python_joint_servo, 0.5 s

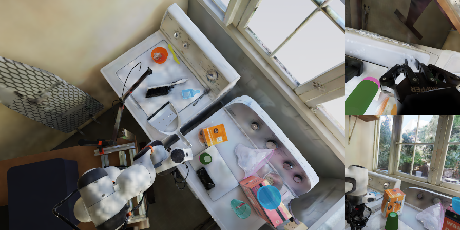R joints 1 -4 17 -162 2 159 -24, 347 115 24, 0 0 -100, -64 77 0, 28. Camera 320 123 1345, 4 19 -98, 98 -20 1
arm.servo_j([0.024, -0.077, 0.300, -2.833, 0.042, 2.769, -0.415])
arm.gripper.move(0.028)

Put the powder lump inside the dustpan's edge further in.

arm.servo_j([0.021, -0.040, 0.308, -2.818, 0.011, 2.790, -0.381])
